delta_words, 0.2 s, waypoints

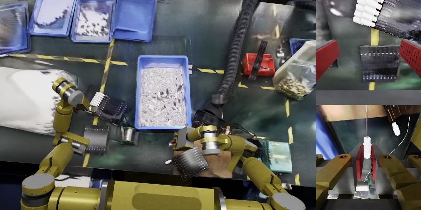R 93 1147 193, -32 95 0, -13 -5 -99, 10. L -365 1137 363, 0 100 1, 99 0 -10, 83. Camera 1268, 2 94 34, 100 -2 0

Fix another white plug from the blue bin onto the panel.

R down 14 near 59 ccw 20 tipleft 1 close 3 L right 0
